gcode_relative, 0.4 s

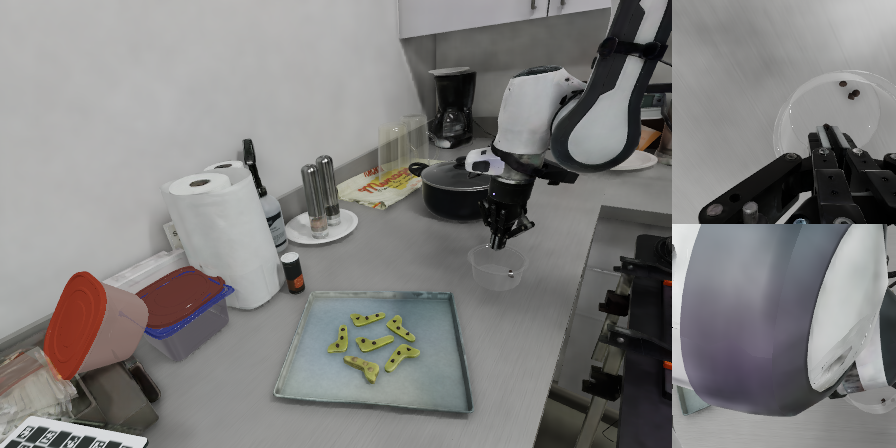R 416 -78 77, 10 -2 -99, -87 49 -10, 6. Camera 251 594 488, 60 -66 -45, -77 -62 -13

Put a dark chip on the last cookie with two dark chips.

G91 G1 X17.3 Y47.6 Z1.5 A0.7 B0.5 C-11.8 S0.0
